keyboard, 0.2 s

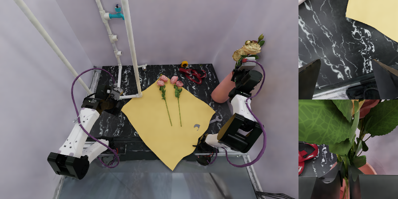R 537 558 534, 27 3 96, 93 -26 -25, 7. L -254 692 339, 7 87 48, 89 16 -43, 86. Camera 852, -2 86 51, 100 2 0

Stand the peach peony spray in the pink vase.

R> z36
